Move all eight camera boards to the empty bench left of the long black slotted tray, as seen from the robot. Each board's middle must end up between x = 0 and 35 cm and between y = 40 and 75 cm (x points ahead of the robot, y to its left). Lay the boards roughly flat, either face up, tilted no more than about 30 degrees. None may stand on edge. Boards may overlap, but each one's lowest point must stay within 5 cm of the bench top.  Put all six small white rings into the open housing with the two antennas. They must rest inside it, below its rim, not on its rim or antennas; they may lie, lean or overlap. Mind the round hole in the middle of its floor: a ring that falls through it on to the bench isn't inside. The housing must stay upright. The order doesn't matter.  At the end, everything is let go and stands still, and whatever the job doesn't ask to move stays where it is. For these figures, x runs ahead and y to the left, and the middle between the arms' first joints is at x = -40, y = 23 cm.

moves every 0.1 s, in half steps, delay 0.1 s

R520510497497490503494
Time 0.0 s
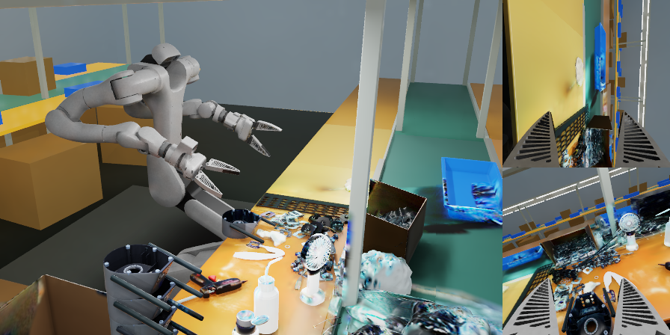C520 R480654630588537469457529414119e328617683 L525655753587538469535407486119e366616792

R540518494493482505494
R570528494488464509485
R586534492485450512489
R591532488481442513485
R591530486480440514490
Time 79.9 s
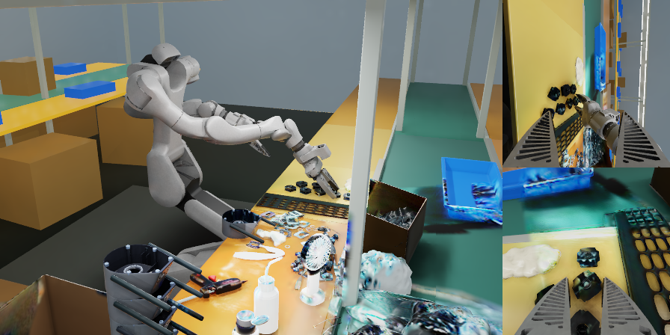C520 R586696714563577492470515406060e456623689 L525655753587538469535407486119e366616792

R465462487499492504500
R457452471496486508500
R450462427489468510500
R421490423489448521500
R431492370482444520494
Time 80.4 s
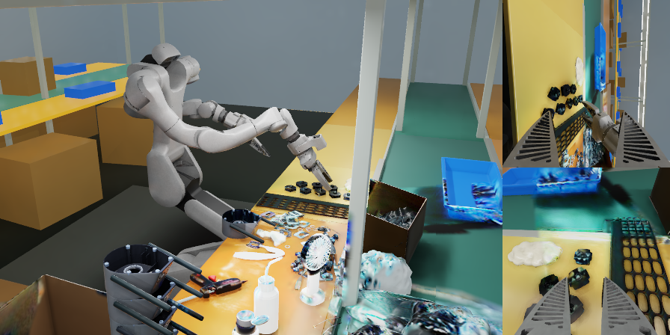C520 R574687704557582502491509401060e454626678 L525655753587538469535407486119e366616792

R439490356480442516494
R441488351481448518491
R450484318478460516494
R460470315483480517491
R456464329486494520494
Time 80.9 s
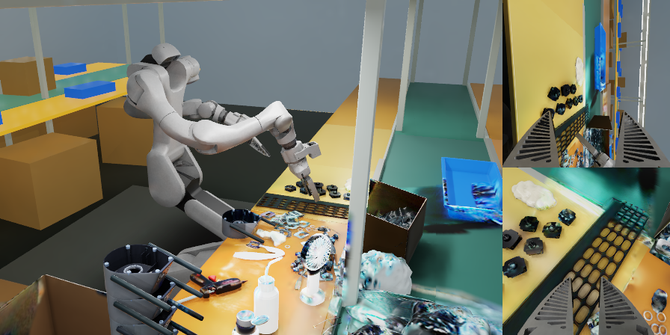C520 R556687674538592513533499406045e458616639 L525655753587538469535407486119e366616792

R453466343489496521492e500380402
R453464347490496521494
R463458347490498519491
R452466358490498521494
R452464362490498521500
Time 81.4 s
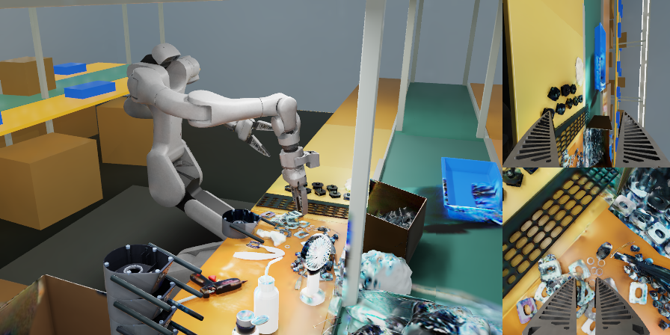C520 R541685638515599506539499408030e457593620 L525655753587538469535407486119e366616792

R449468365491496522500e497418480
R461492382494496517500e495442485
R477508396495496508500
R486544437
R496566472
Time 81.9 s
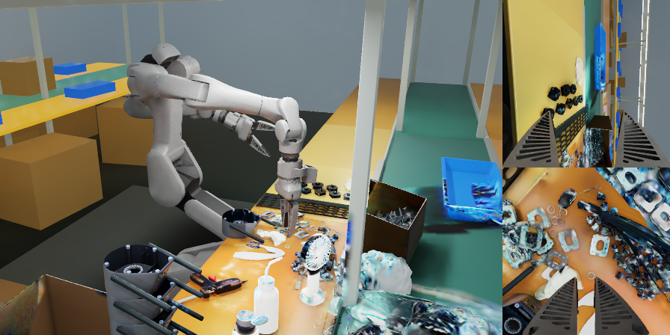C520 R529689610501600500543500410030e455583616 L525655753587538469535407486119e366616792

R494562489
R495546498
R500522500
R503506503
R505498502
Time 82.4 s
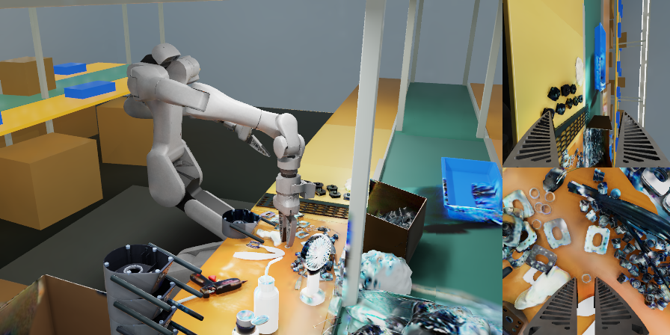C520 R527699608500600500542500409030e455588616 L525655753587538469535407486119e366616792

R504498501
R504498501
R504496501
R504498501
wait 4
R501504502
R501510502
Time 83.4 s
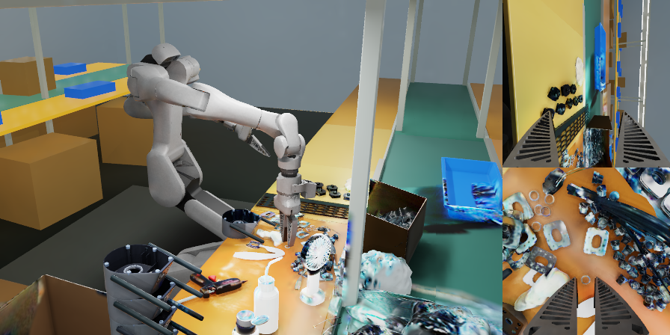C520 R528699608500600500542500409030e455589617 L525655753587538469535407486119e366616792

R501512502
R500510500
R501506497
R501504497
R500504500
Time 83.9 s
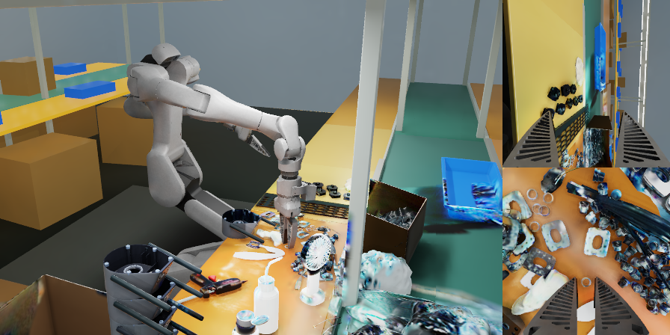C520 R528701609500600500542500409030e455590617 L525655753587538469535407486119e366616792

R500506500
R500504500
R499504498e505490502
Re504490501
hold
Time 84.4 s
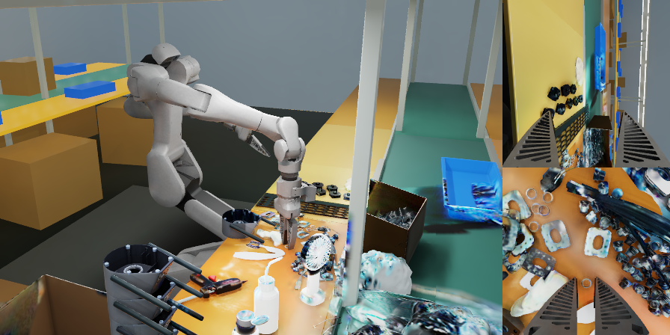C520 R528701609500600501542500409030e456589617 L525655753587538469535407486119e366616792

hold
hold
R499502498498500501479
R499500498498500501479
R497498499500500500492
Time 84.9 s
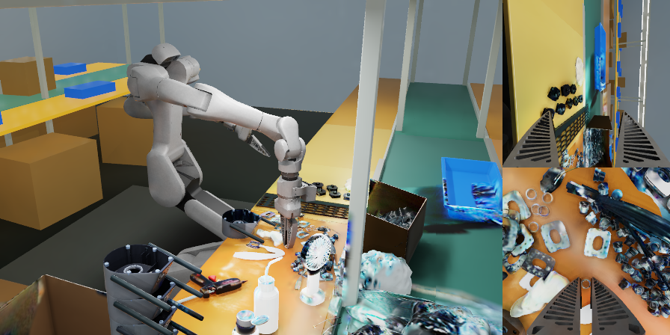C520 R529701609500600500542500409016e456589617 L525655753587538469535407486119e366616792

R497494499500500500493
R499482498500500500493
R499472496
R495452498
R491438499
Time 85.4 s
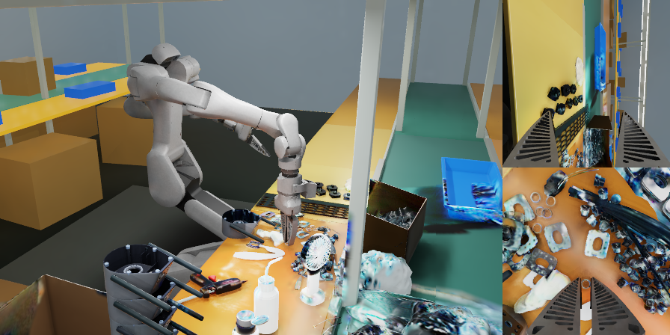C520 R529696609501600500543500410016e455585616 L525655753587538469535407486119e366616792

R485438505
R476444511
R473456514e482456479
R471468515e480460482
R486478503
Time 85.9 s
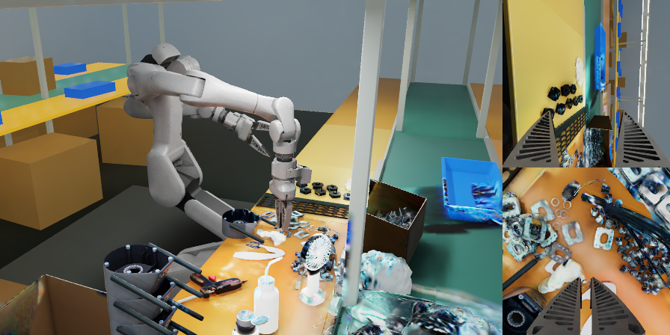C520 R523685613501600501543500410016e452577612 L525655753587538469535407486119e366616792

R492490496
R494498496
R494498496
R494498496
R495498498
hold
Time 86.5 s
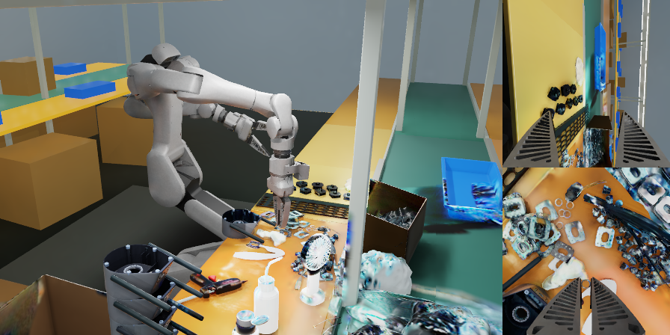C520 R522684613501600500543500410016e450575610 L525655753587538469535407486119e366616792

hold
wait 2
R478492510
R456482520
R426476536
R404478546e431482457
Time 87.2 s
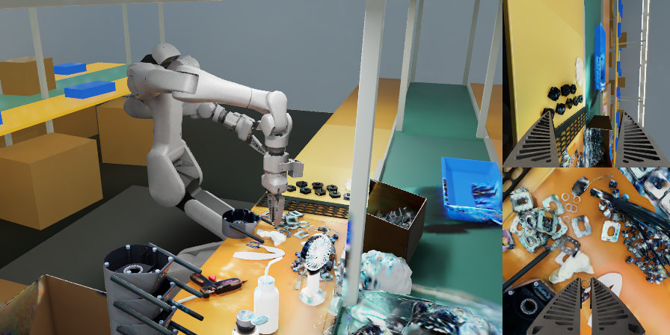C520 R514681618501600500543500410016e443574606 L525655753587538469535407486119e366616792

R382486550e420484457
R383488551
R391498546
R410502544
R442504534
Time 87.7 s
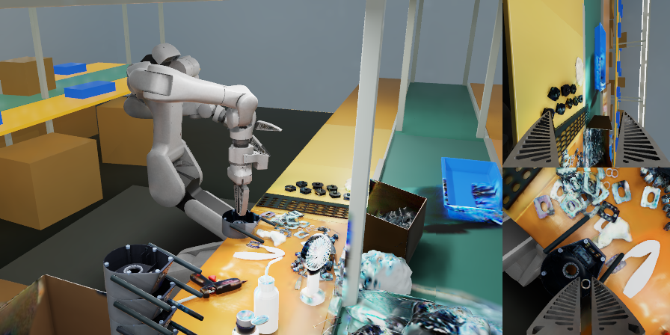C520 R483681631499600500543500410016e427572597 L525655753587538469535407486119e366616792

R464506524e470482494
R485504512e487482498
R513492506
R510496505
R506498504
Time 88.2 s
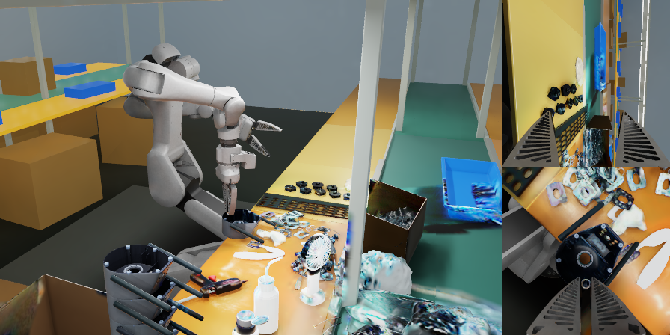C520 R478682633500600500543500410016e421570596 L525655753587538469535407486119e366616792

R506498504
R506498504
R505500502
hold
hold
hold
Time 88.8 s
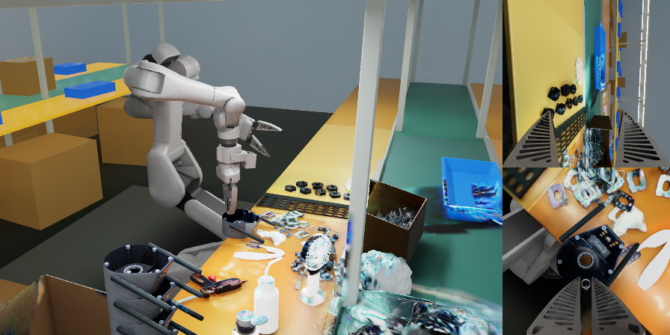C520 R479681634500600500543500410016e421570596 L525655753587538469535407486119e366616792

hold
hold
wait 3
R502518499
R504536499
R500542500
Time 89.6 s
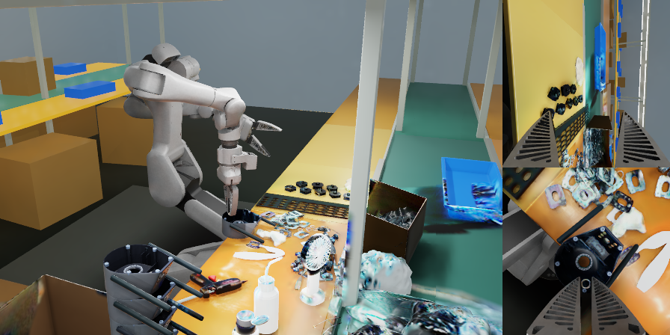C520 R480685633501600500543500410016e422571596 L525655753587538469535407486119e366616792

R496542501
R496526501501502502514e507498502
R494510502501502502506e505490502
R504496499
hold
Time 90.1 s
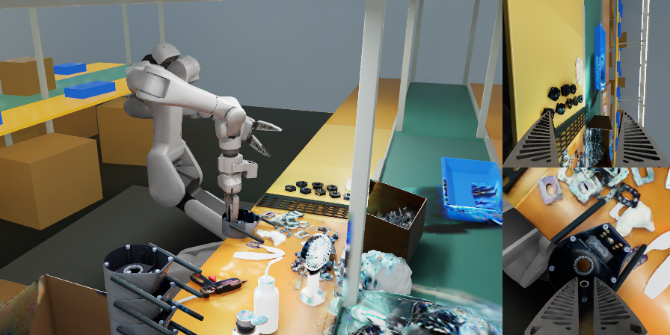C520 R480690633501600500542500409023e423572596 L525655753587538469535407486119e366616792

R496500501
R494500502
R498500501
hold
hold
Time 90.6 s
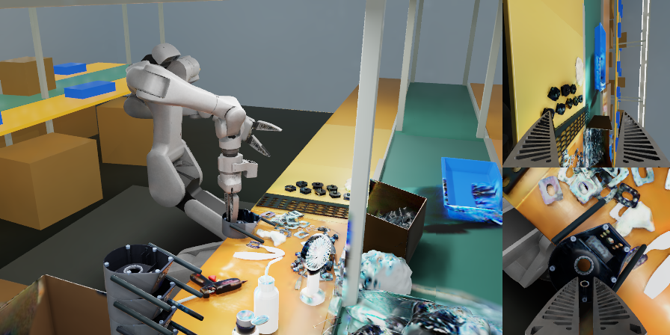C520 R480690634500600500542500409022e423571596 L525655753587538469535407486119e366616792

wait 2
R500490500
R500482500
R499470496
R497460497
R517450500e511458507
R537444503e526448514
